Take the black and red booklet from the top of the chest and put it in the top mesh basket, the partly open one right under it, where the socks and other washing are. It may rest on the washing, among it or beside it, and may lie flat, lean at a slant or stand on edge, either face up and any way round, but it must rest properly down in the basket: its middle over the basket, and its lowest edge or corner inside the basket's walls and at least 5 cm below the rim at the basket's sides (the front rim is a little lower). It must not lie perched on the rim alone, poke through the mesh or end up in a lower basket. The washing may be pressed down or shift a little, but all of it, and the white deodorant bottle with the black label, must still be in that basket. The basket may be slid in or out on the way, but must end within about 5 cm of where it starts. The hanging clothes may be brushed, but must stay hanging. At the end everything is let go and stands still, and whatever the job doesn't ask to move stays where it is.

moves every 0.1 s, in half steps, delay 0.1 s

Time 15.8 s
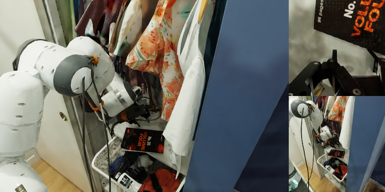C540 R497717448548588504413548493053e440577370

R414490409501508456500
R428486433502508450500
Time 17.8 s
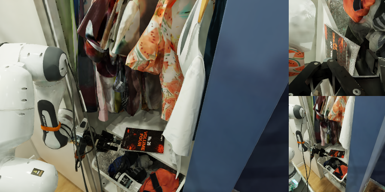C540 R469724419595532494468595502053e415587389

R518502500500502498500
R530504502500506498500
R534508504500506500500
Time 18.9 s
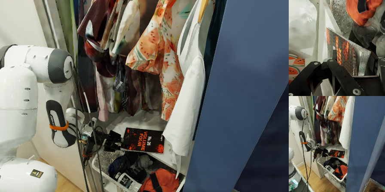C540 R478725420594530488470595504053e419589391

R506504503
hold
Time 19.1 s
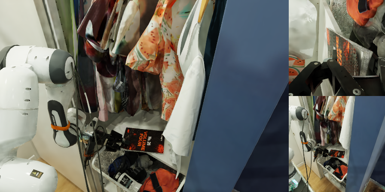C540 R480725420594530487470595504053e420590391

hold
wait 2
R500496500500500500460
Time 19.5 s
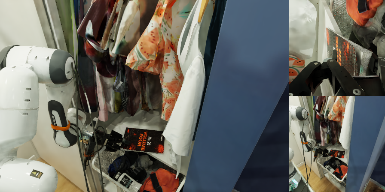C540 R480726420594530487470595504053e420590391

R500492500500500500460
R502478500500500500460
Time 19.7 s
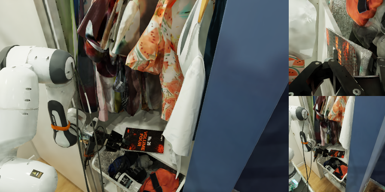C540 R480725420594530487470595504045e420590391

R502466498500500500461
R499440488500502502471
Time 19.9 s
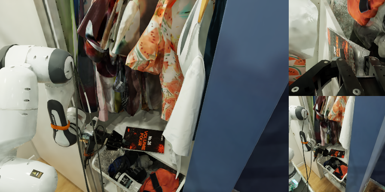C540 R480723420594530487470595504025e419588390

R495426477500504502481
R489436442498518504491
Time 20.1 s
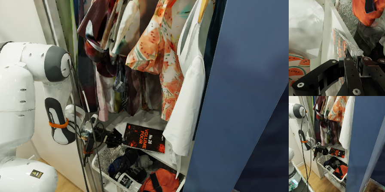C540 R480717419594530487470595504009e419583386

R480462413493532507494
R481478403491542507495
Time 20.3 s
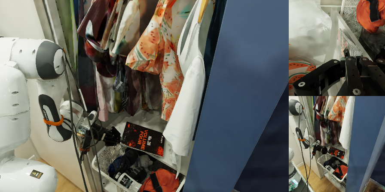C540 R478711412592532479468595506006e418578380

R481480405493544507495
R486484418493536505495
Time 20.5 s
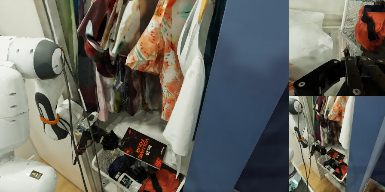C540 R476709402587534463467594508006e419576377

R488488432493528505495
R491490457496520503495
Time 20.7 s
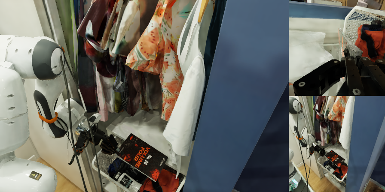C540 R475708394581535452466594510006e419575376

R493490471498514502495
R497494488500506500495
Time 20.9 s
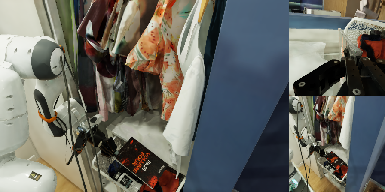C540 R474708389577535446466593512006e420574375

R499496494
R500496498
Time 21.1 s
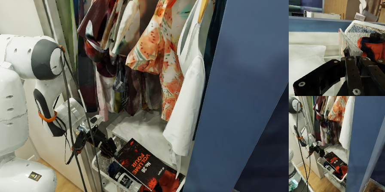C540 R474707388576535445466593512006e420574374

hold
hold
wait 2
